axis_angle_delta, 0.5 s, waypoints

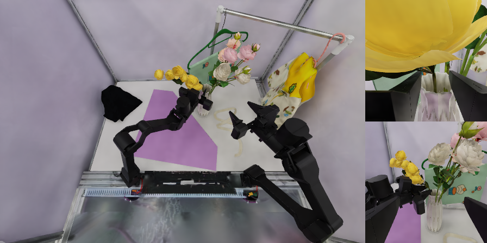R 204 -191 392, 86 49 -11, 50 -87 -1, 86. L 418 -67 266, 84 -53 6, -53 -85 -2, 35. Camera -110 13 855, 49 3 -87, 1 -100 -3

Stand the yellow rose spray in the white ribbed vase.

right position: 0.2 0.1 -0.2; rotation: -0.42 0.91 -0.02 0.9
left position: -7.5 7.6 -0.5; rotation: -0.45 0.89 -0.02 0.7; gripper: 3.5
